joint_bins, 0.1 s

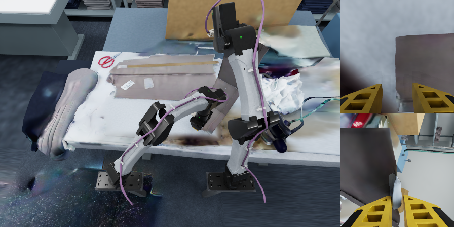R joints 17 112 143 -76 53 -53, 438 -255 415, 64 -64 -43, 32 -29 90, 8. L joints -54 137 119 -73 0 -106, 269 -121 34, -2 3 -100, 79 -61 -3, 29. Camera -118 7 880, 47 2 -88, 1 -100 -2

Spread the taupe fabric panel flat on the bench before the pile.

128 128 128 128 128 128 0 128 129 127 130 128 129 75
